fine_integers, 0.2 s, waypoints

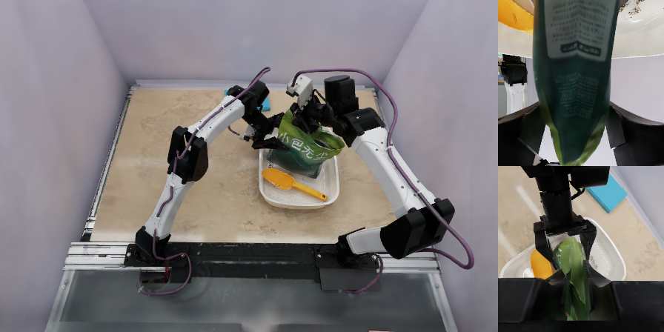R 345 -129 283, 59 58 -57, 78 -60 20, 14. L 354 -122 161, -28 -70 -66, 93 -36 -1, 73. Camera -179 9 929, 49 0 -87, 1 -100 0
34469,-12894,28289,-22579,-12570,-13059,1425,35423,-12167,16069,20598,14215,-9490,7302

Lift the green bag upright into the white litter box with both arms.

34033,-11998,27421,-21709,-12307,-13091,0,34849,-11553,13945,21197,15363,-8895,3253
